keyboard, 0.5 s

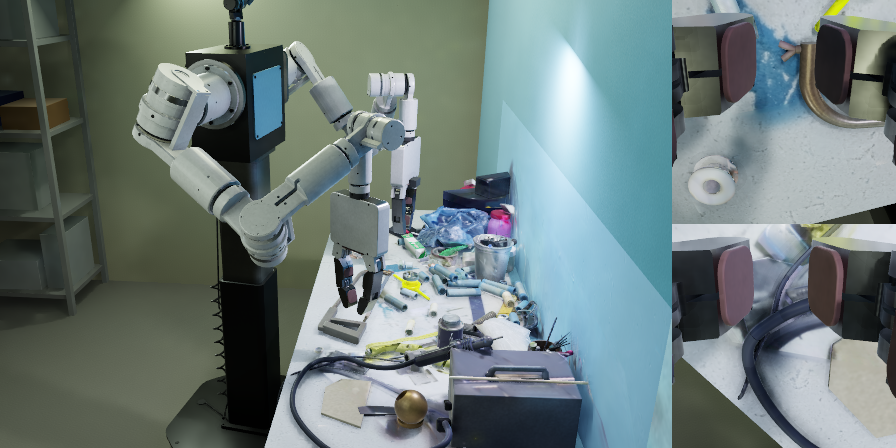R 52 746 1454, 0 100 -1, 67 -1 -74, 36. L 209 728 1952, 0 100 0, -45 0 -89, 38. Base. Camera 884, 0 34 94, 100 0 0

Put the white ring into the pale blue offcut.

R> a40 f26 w6 e27 x1 L> x1
